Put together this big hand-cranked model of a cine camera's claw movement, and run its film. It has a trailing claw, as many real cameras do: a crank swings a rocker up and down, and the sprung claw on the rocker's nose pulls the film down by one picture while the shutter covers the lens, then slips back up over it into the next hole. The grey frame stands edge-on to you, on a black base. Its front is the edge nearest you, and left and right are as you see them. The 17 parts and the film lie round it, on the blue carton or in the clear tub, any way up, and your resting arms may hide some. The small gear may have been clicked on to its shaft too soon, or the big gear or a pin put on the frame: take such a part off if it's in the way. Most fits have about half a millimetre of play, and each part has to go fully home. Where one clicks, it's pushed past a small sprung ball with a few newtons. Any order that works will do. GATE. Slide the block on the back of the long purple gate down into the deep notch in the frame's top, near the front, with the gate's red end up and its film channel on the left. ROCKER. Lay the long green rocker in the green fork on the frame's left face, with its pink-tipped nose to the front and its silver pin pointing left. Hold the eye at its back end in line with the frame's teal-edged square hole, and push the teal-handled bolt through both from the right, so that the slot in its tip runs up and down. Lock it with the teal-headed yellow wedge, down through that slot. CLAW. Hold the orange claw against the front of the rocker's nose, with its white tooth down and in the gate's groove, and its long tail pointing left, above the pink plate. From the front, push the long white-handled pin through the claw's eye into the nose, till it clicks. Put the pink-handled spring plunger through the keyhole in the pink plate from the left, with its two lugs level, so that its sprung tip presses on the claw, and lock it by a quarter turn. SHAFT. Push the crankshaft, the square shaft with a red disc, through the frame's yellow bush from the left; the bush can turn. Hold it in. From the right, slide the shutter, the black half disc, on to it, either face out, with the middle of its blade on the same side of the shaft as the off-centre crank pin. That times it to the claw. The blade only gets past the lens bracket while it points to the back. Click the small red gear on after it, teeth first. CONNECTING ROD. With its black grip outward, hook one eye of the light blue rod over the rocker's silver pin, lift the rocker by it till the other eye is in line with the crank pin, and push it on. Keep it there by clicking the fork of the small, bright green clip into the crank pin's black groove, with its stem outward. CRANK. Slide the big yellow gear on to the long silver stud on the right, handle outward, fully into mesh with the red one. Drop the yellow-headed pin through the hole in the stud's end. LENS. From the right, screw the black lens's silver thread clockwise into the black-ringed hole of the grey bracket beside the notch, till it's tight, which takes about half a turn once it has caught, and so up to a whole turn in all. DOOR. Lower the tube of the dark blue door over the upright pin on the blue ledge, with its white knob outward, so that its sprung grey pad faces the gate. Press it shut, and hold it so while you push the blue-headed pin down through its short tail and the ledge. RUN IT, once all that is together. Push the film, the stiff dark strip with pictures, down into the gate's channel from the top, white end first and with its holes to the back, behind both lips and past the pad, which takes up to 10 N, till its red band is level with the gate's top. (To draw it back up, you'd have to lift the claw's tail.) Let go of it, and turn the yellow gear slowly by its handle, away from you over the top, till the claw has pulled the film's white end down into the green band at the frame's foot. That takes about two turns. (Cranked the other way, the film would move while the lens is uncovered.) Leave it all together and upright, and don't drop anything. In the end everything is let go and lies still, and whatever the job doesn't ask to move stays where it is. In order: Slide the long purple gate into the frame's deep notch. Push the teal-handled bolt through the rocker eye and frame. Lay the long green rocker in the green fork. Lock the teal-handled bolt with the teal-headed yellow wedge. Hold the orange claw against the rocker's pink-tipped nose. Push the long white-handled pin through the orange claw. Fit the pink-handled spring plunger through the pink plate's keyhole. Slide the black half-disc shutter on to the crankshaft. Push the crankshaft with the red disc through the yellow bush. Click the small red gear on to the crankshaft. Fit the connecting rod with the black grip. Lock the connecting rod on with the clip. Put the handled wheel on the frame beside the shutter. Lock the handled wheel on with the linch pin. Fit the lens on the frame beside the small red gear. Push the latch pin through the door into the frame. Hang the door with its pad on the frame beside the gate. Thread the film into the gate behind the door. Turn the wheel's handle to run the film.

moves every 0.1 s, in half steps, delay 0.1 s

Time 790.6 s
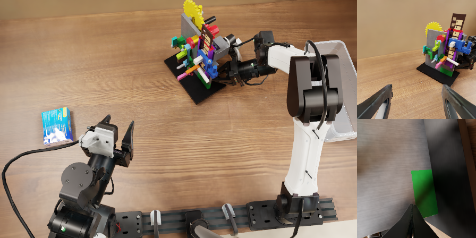C569 R523709367409540498540591506000 L465661312527514595596500473057

R389476406476470529500
R391476406476470529500
R393476408476470529500
R391476406476468529500
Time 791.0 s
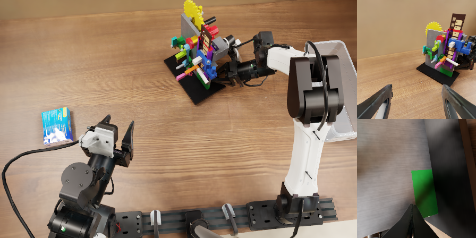C569 R522709366409541499541591505000 L465661312527514595596500473057

R391476406476468529500
R393476406476468529500
R393476406476468529500
R393474408478468529500
R393476408478468529500
R393476406476468529500
R393476406476468529500
R393476408476468529500
R393476408476468529500
R393476408478468531500
R393476408478468531500
R393476406476468529500
R393476406476468529500
R500500500500500500505
R500500500500500500505
R492498494498498502505
R490500491496496502505
R496500494500490506500
R502500498507482510500
R500504502513476517500
